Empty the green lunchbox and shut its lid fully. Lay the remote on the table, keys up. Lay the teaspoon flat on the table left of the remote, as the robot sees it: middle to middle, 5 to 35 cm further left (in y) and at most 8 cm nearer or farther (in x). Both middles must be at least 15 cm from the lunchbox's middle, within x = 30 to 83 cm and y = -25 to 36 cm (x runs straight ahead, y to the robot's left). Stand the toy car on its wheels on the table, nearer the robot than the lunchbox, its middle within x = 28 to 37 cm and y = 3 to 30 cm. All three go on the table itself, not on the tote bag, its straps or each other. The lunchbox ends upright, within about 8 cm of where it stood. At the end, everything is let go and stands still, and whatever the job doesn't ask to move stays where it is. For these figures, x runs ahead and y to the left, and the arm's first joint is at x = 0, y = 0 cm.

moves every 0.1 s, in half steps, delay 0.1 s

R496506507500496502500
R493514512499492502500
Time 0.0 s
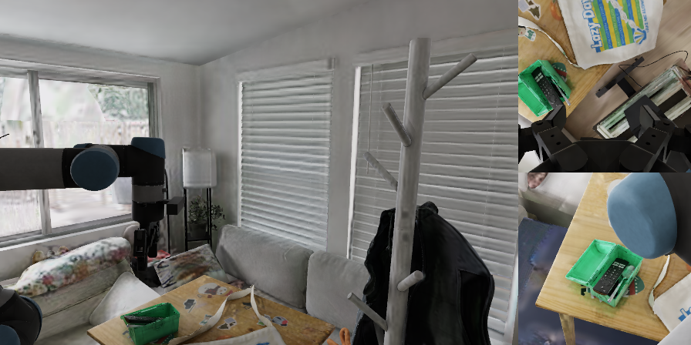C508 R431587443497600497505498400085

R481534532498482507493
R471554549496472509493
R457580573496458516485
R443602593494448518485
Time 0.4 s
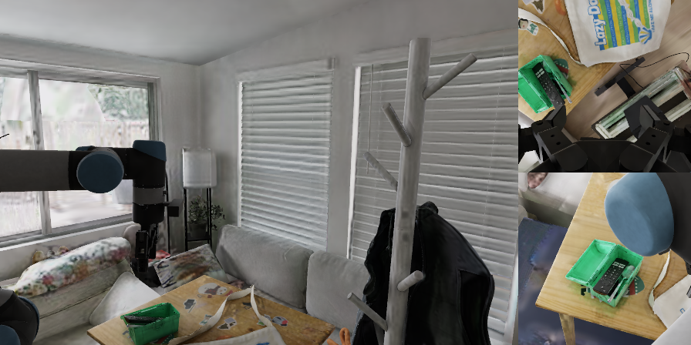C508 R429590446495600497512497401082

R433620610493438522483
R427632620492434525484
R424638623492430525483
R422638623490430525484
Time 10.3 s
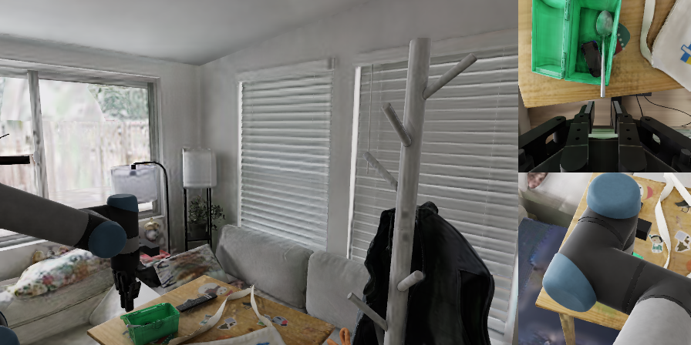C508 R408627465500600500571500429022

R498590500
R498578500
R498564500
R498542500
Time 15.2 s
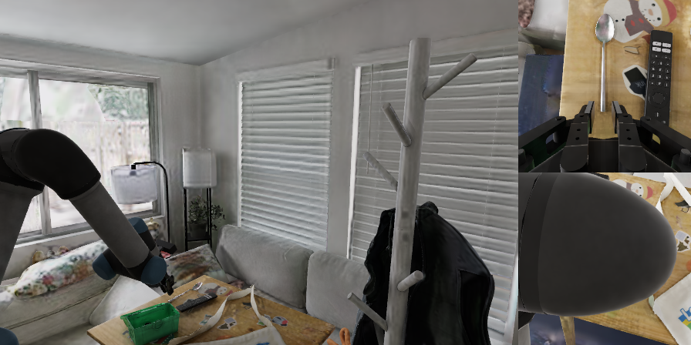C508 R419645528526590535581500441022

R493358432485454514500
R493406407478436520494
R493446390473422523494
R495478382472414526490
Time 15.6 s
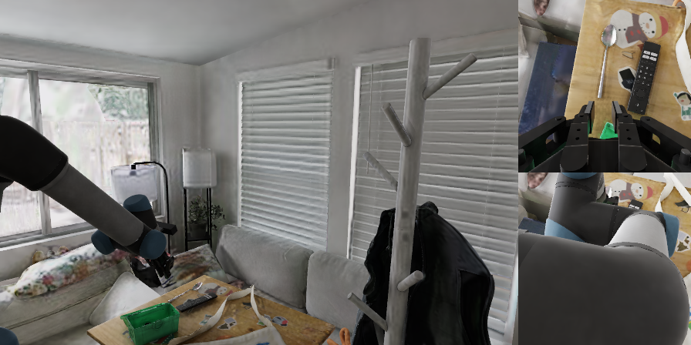C508 R418629521515593532589501455022

R493498376470410526490
R494508371468408529492
R494514370468406529493
R494514370469406531493
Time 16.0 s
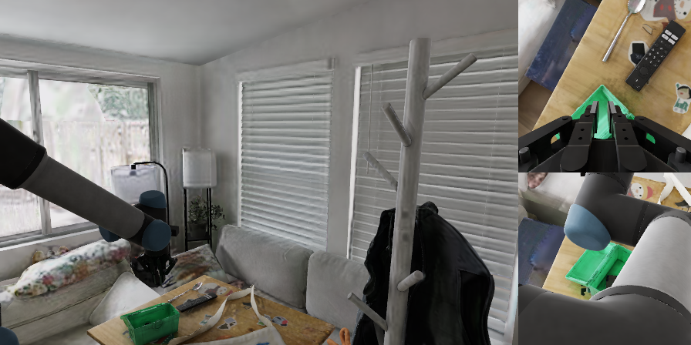C508 R418628506495598521599508490012

R495514369469406531494
R496512373468408529494
R497512375468410529494
R498510389472420526495
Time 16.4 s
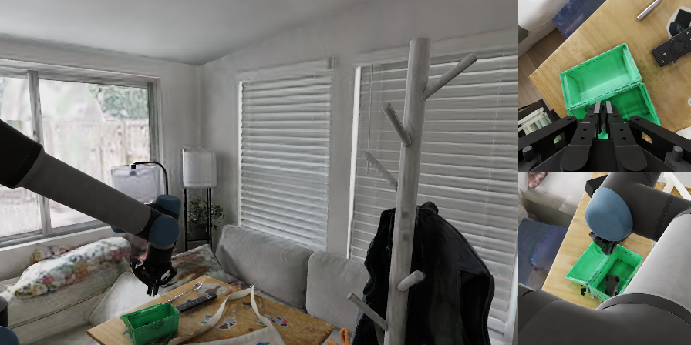C508 R417631490478598501594521526005

R499510401475430523495
R502506425482446517500
R502504444487460514500
R501502465492474508500
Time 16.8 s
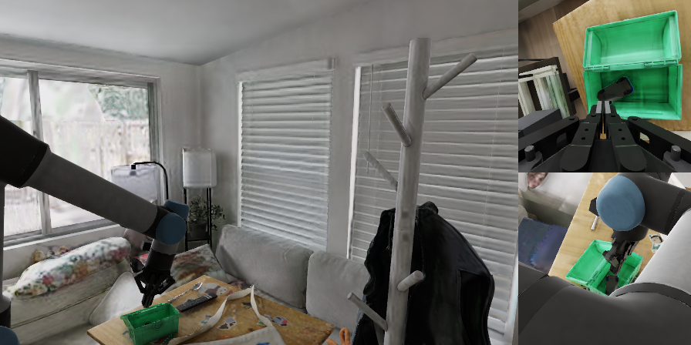C508 R416633478471594483580534550001

R503500479495484505500
R503498489497492503500
R503498495
R504498499
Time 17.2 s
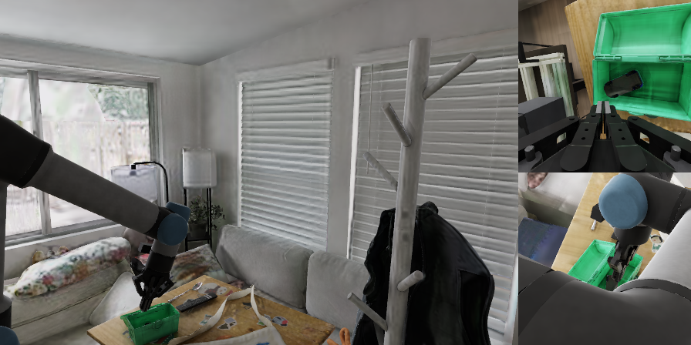C508 R416633475470593478574537556001

hold
hold
hold
hold
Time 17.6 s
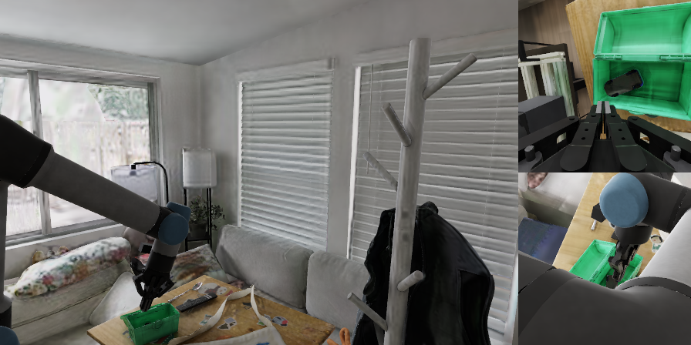C508 R416633475470593477574538556001

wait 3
R495508497499500502499
R493516496495500505499
R483538492491500513499
R476558488484498519499
R476570488484498519499
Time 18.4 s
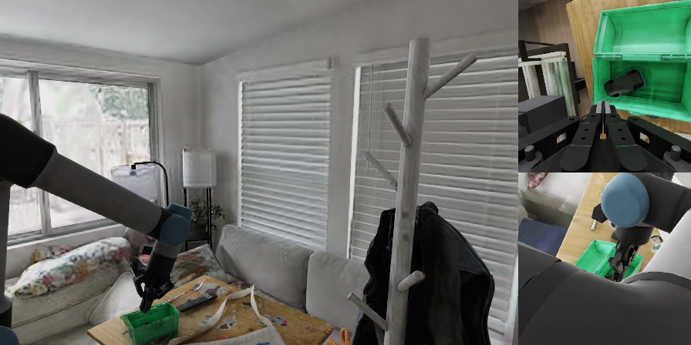C508 R416635474468591476573540555001

R479576489486498518499
R483570492491500513499
R486564495496500507499
R491552496
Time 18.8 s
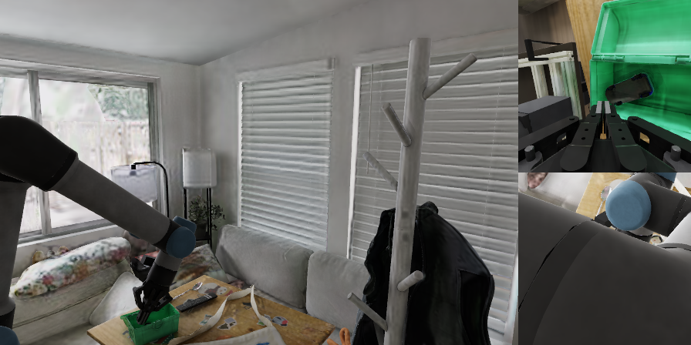C508 R414643473462587470570549553001

R493542498
R494532500
R496524499
R496516499
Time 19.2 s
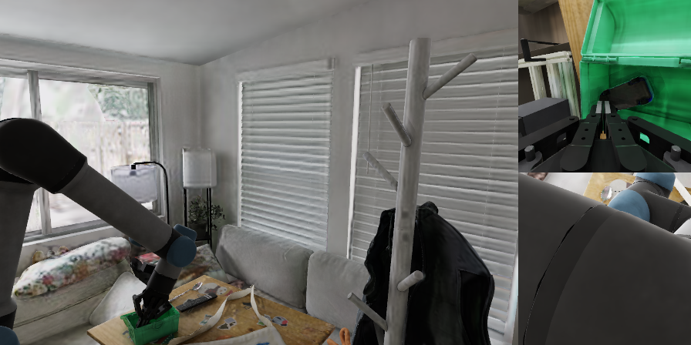C508 R413648473461587470569549553001

R496512499
R496508499
R496506499
R500504502
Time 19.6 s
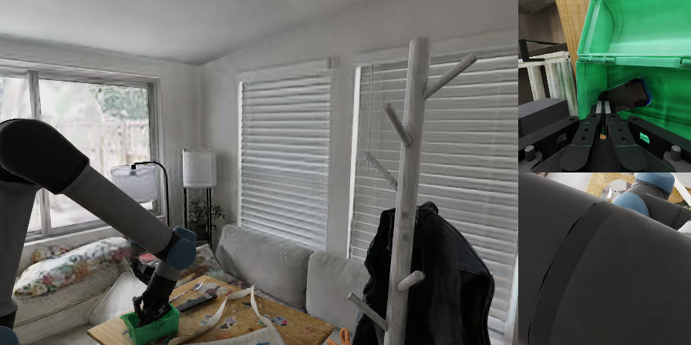C508 R413649473461587470569549553001

R506502507
R513502511
R519500516
R523500519
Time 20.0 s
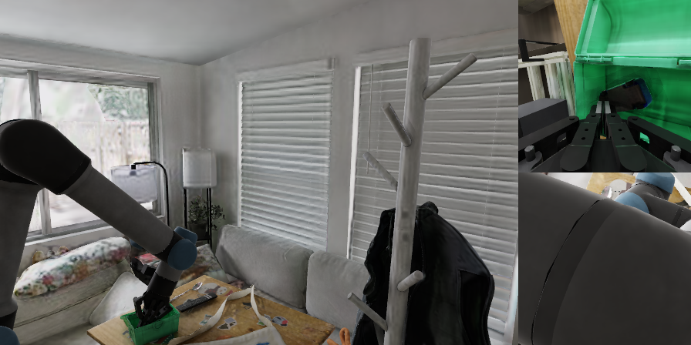C508 R414650473461587470569550553001

R528500522
R528498522
R530496521
R530494521
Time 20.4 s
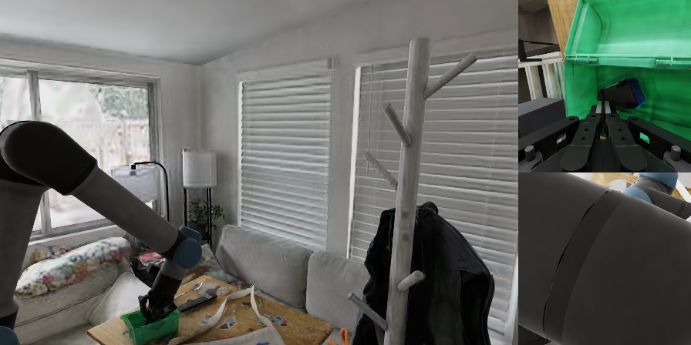C508 R417650476460587470569550553001

R530494521
R528480522
R528468522
R526444520500502498499
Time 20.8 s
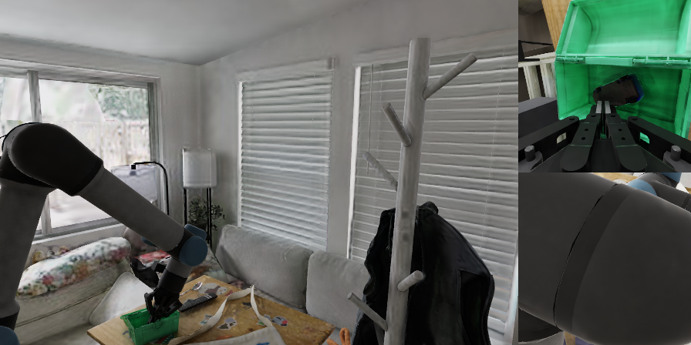C508 R420649478460587470569550553001

R526424520501504496499
R516428514508514483515
R507438511513524472515
R500454506519534460529
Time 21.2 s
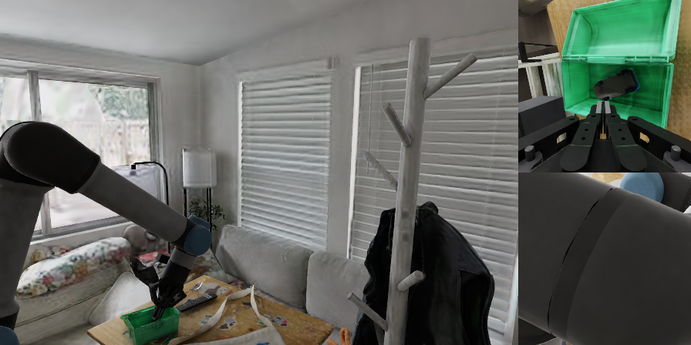C508 R423642481462588471571548552001

R492466502523540453529
R488474501526544448532
R485476500525546446529
R485480500526544448528
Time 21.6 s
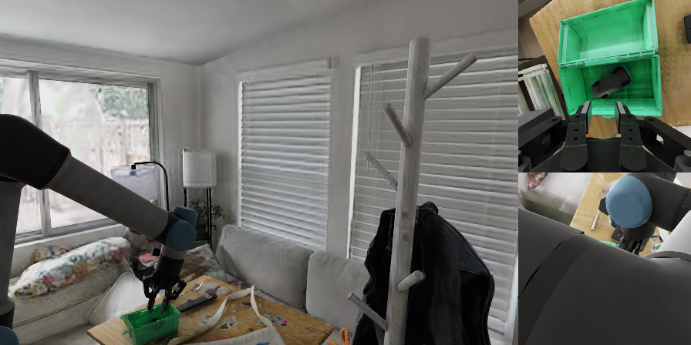C508 R423637481475596484586529543029

R487480499525542452526
R489484499519534462518
R491486498515526469515
R494490500510516481505
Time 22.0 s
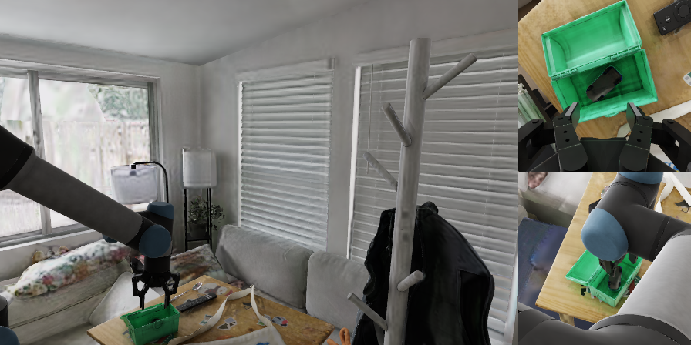C508 R421635481493600496596508529056

R494494500507510488500
R496496499504504493500
R498498499
R498498500
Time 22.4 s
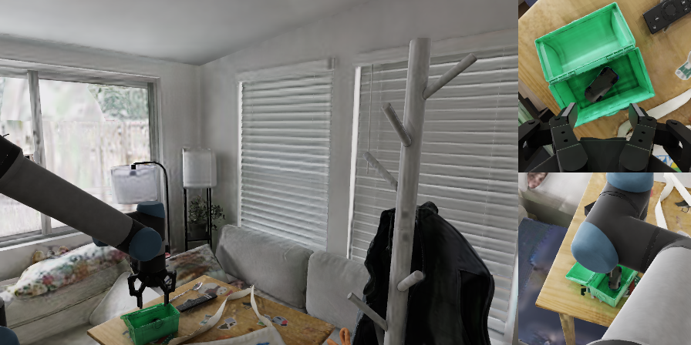C508 R421635481499600500597501523060

hold
hold
hold
hold
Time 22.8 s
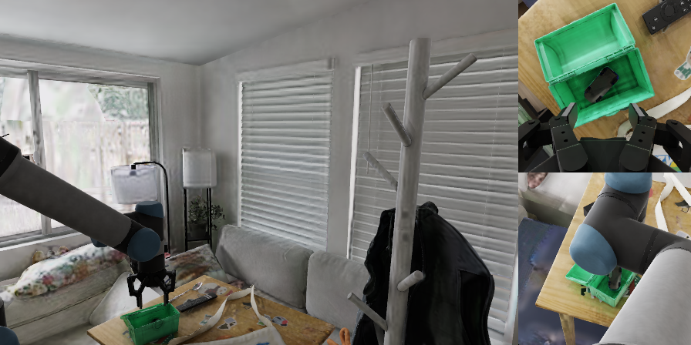C508 R421635481500600500597500523060

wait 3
R499510502
R497520505
R492540510500498500506
R489560515498498500506
R489570515498496500507
R489576515498498500507
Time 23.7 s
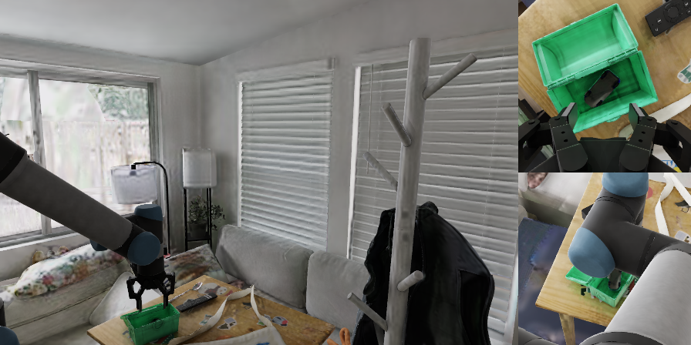C508 R420638482501600500597499524063

R492574510
R495572505
R497562503
R498554500
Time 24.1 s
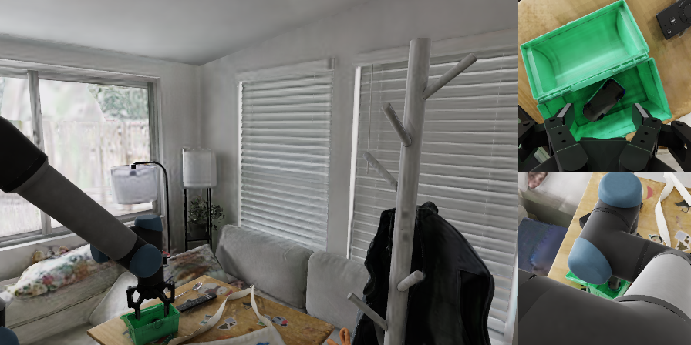C508 R419647484501600500597499525067

R498544500
R500536500
R500524498500502502491
R500514498500506502491
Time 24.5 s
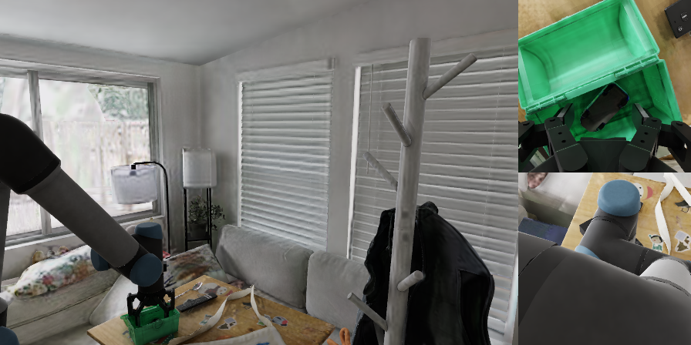C508 R419652484501600500597499525067

R500504498500510502478
R501498498500516500478
R501498498500522500481
R501498498500528500482
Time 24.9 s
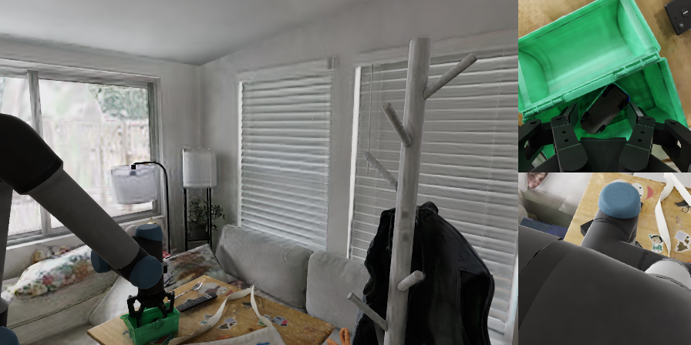C508 R419653484500600500598500521052

R501498498500532500489
R501498498500536500490
R501500498500532500493
R502500500500528500493
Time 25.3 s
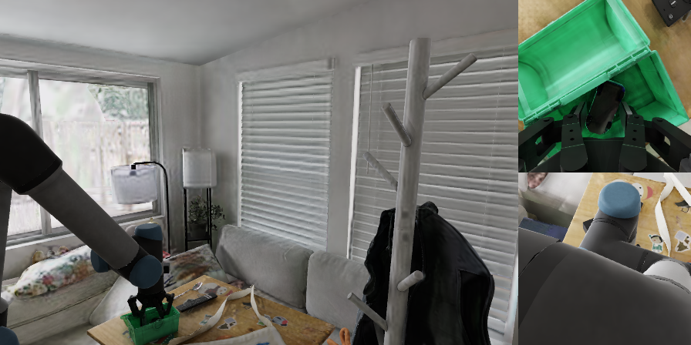C508 R419652484501600500600499509038

R500500500500518502500
R500500500500512502500
R500498500500506500466
R502498500500504500467
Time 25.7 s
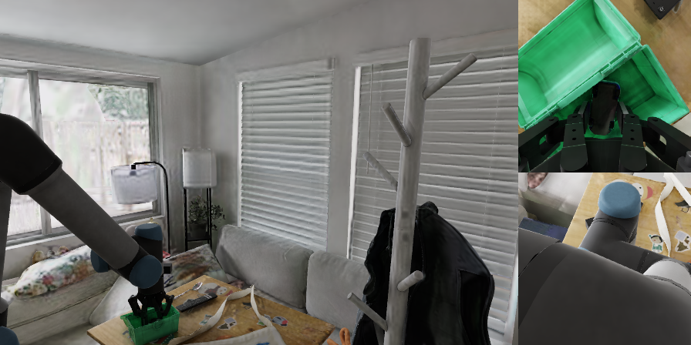C508 R419652484500600500600500500033

R502498500500502500467
hold
R502498500500500500472
R502498500500500500472
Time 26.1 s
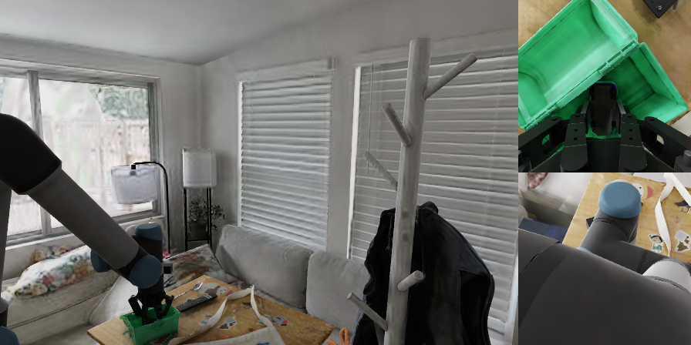C508 R419652483500600500600500499028

R502488500500500500472
R500478502
R500450502
R500428502
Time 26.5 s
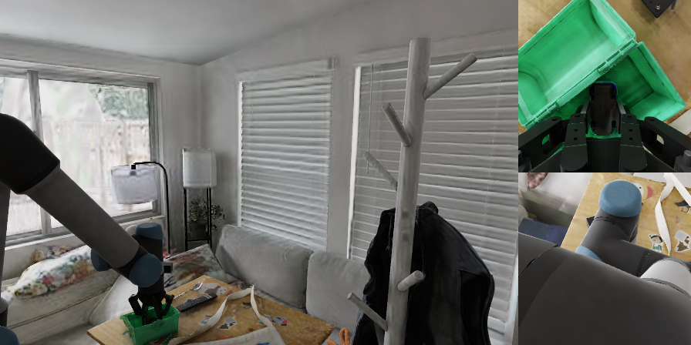C508 R419651483500600500600500498028

R498396500
R496372501500496500490
R470384504500478500490
R442402507500460500490
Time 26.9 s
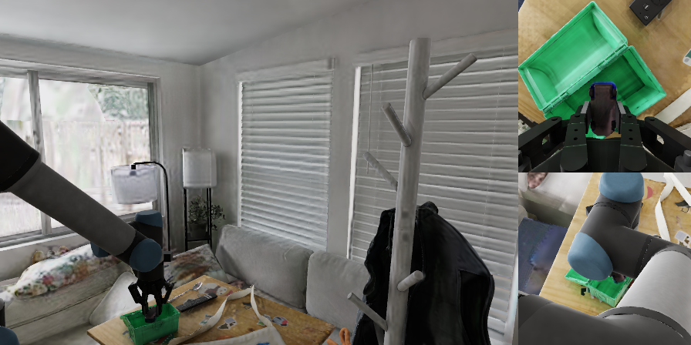C508 R419640483500600500600500499028

R412436510500442500490
R391464511500428500490
R379484512500420500490
R371496512500414500490
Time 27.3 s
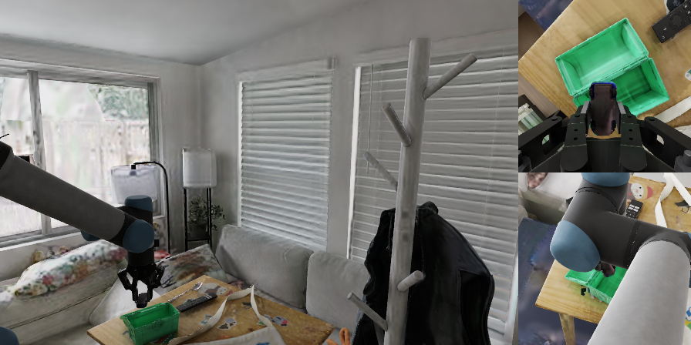C508 R410631485500600500598500520028

R369502513500412500490
R367506511500412500490
R369516511500414500490
R369526511500414500490
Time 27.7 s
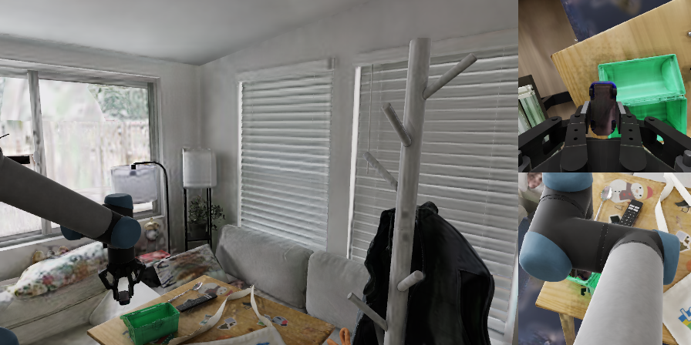C508 R395630486500600500585500553028

R395564508500432500490
R419600506500448500490
R447618503498466500490
R469626500498480500490
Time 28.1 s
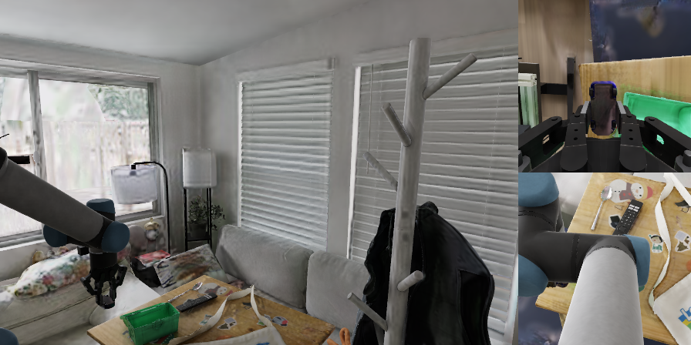C508 R382636488500600501566499575028

R483604498498490500490
R491582496
R493554498500496500520
R495534497500498500520
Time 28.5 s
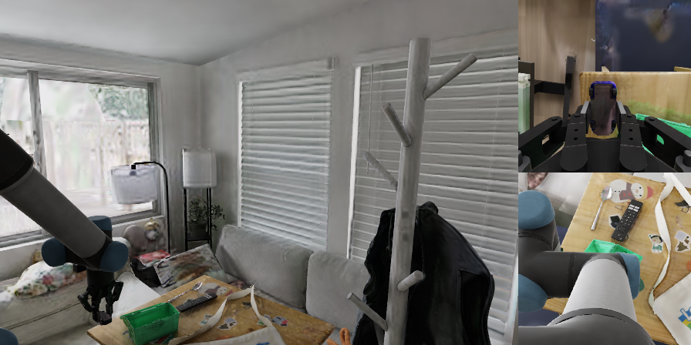C508 R380649488500600500561500579028

R495520497500498500520
R497512497500498500520
R497508497498498500515
R497508497
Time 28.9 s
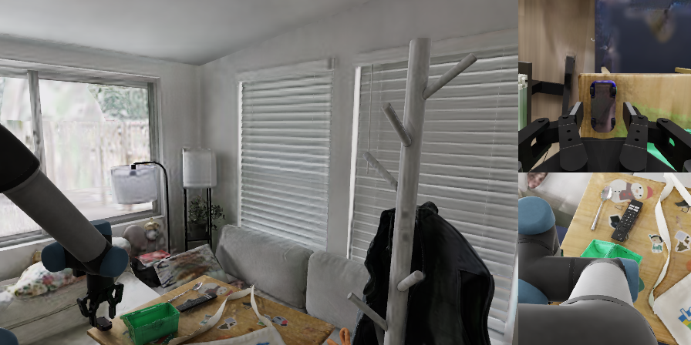C508 R379651488500600500561499579048

R497506497
R498504499
hold
hold
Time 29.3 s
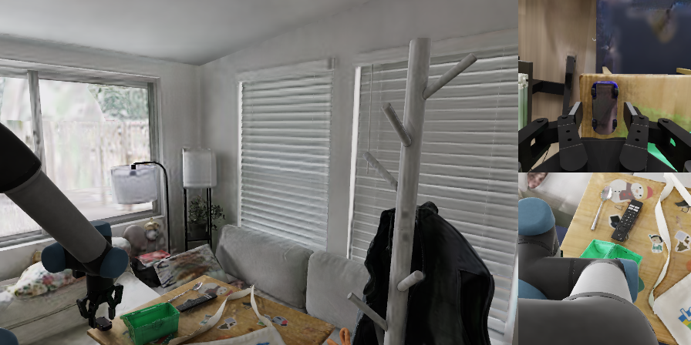C508 R379652488500600500560500580048

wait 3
R500498502499502496500
R500498502496502493500
R499498504487502481500
R497498505480500472500
R496498507468500457500
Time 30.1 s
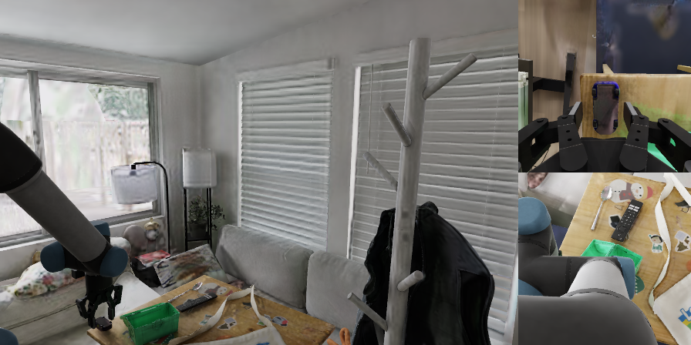C508 R379652488503600497561500580048

R494498508459500446500
R494496510453500436500
R492496510449500430500
R492496510446498427500
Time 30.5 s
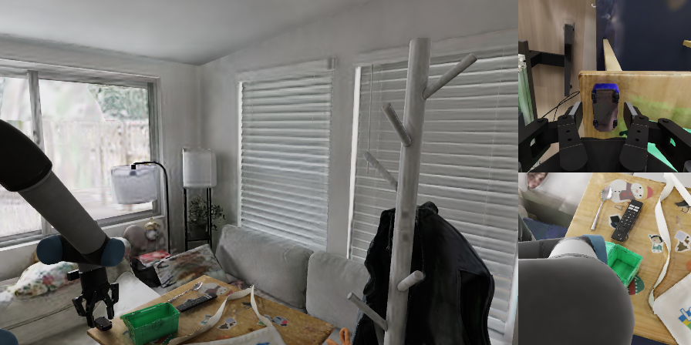C508 R378652488523595481561501579048

R492498508446498425500
R494500508446498425500
R494500508446498425500
R496502507447498429500
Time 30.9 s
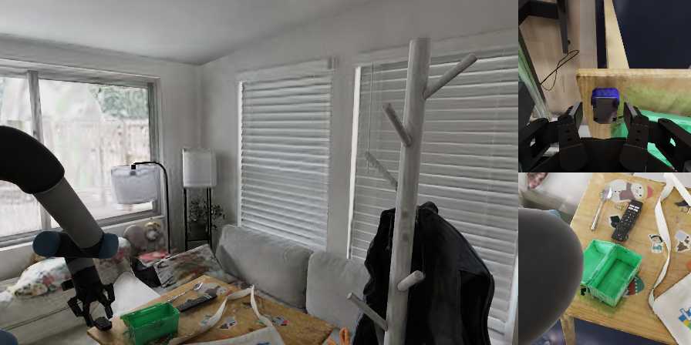C508 R378652489550577461561501579048

R496504507449498430500
R497508505453498436500
R499510504456498439500
R499510502459498446500
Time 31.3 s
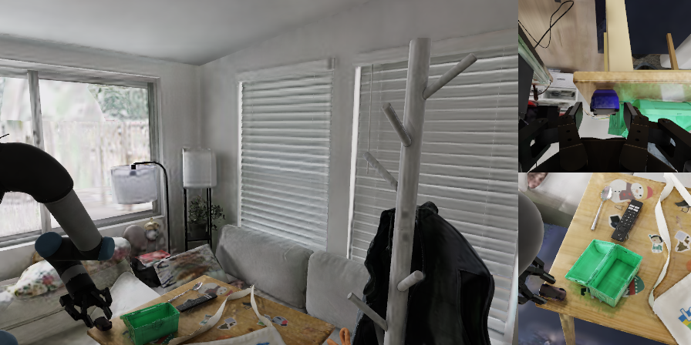C508 R377653489569549447561500579048

R500512502462498450500
R500510502466500457500
R500510502469500460500
R500510500475500467500
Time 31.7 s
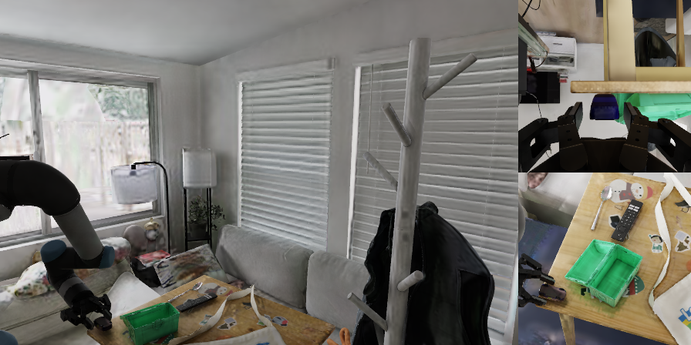C508 R377654490577524441561500580048

R500508500479500474500
R500506500485500483500
R500504500491500490500
R500502500495500495460
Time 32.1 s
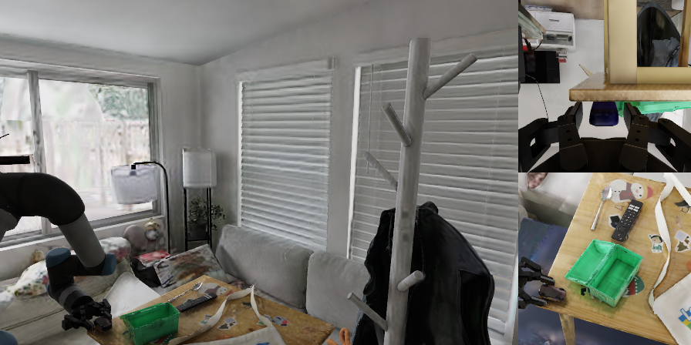C508 R377655490579509440560500580048

R500502500497500497460
R500502500500500498460
hold
R500502500500500500465
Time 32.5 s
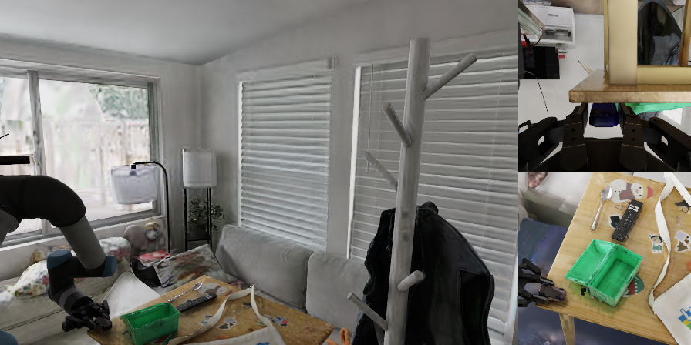C508 R377655490580507440560500580032

R500502500500500500472
R500502500500500500472
R498492500504500499472
R498482500507502496490
R498470500517502487490
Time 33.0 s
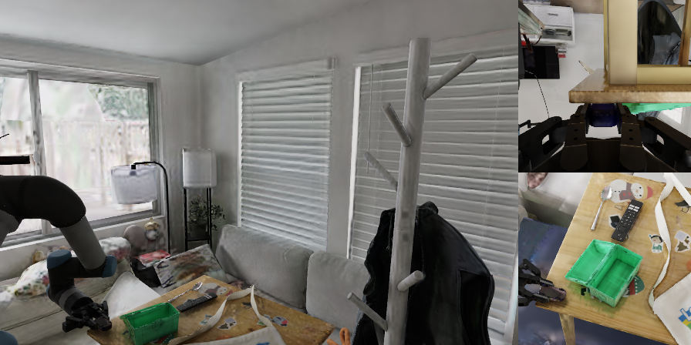C508 R377655490580506440560500580028

R497460503528502480490
R497458503543504468490
R499458502556504461490
R499458502572506449490
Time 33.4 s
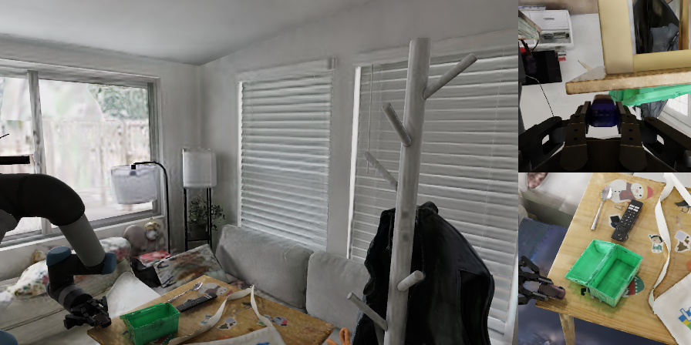C508 R377652490580506440560487579028

R498458500584508439490
R500460500597508428490
R500462500605510419490
R500468500612510414490
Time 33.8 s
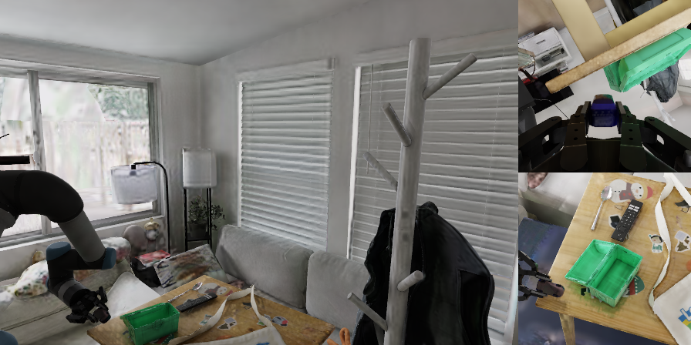C508 R377647490580506440554448566028

R500472500615510411490
R500476500617508410490
R500480500619508410490
R500486500619508408490
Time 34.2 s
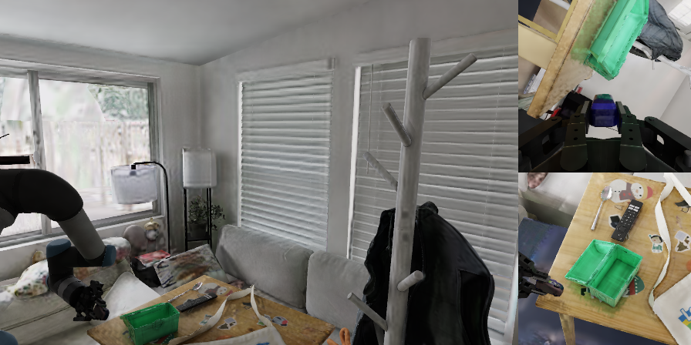C508 R377645490580505440529409530028

R500492500619508408490
R500496500619508408490
R500502500619506408490
R500508500617506408490
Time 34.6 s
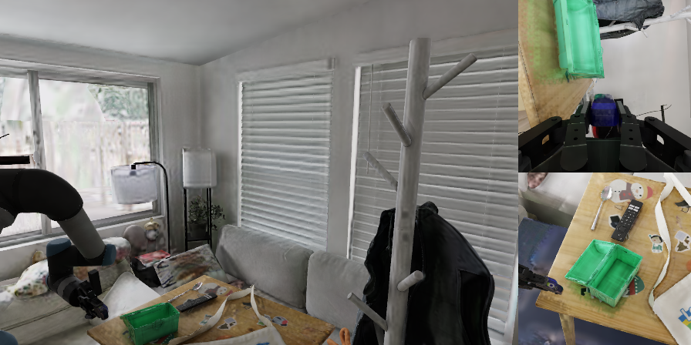C508 R377644490580504440491402481028

R500514500617506408490
R500520500614506411490
R500526500610504414490
R500528500600504421490
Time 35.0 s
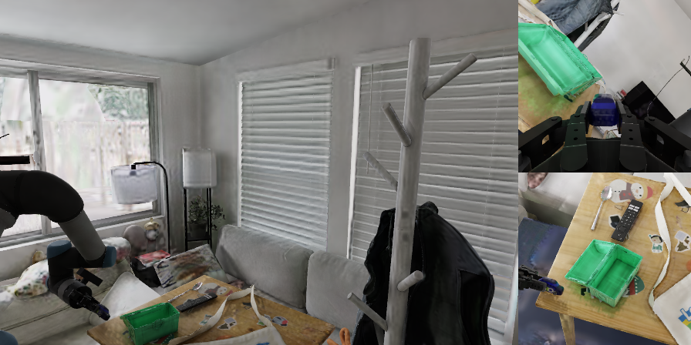C508 R377645490580503440457433440028

R500528500591504429490
R500528500577502439490
R500530500565502448490
R500534500548502461490
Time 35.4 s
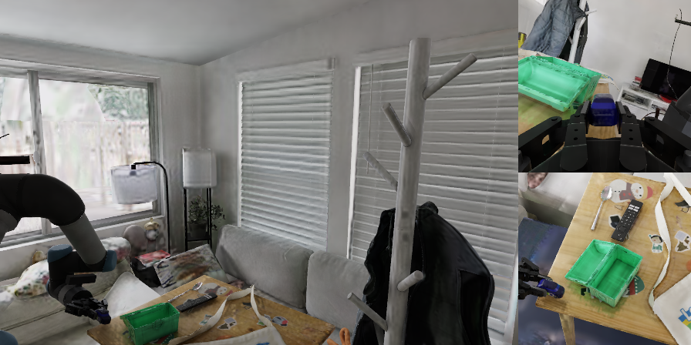C508 R377648490580502440442476422028

R500536500534502473490
R500534500522500482490
R500530500514500490490
R500522500507500494520
